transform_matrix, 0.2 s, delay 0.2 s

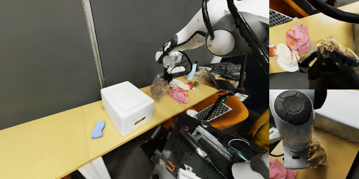R 548 -353 154, -11 -1 -99, 52 85 -7, 21. Camera 304 386 568, 54 -64 -55, -75 -66 2
matrix: -0.845 0.522 -0.112 0.548 0.527 0.850 -0.010 -0.353 0.090 -0.068 -0.994 0.154; gripper: 0.021

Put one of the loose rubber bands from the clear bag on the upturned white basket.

matrix: -0.845 0.522 -0.112 0.548 0.527 0.850 -0.011 -0.353 0.089 -0.068 -0.994 0.190; gripper: 0.000
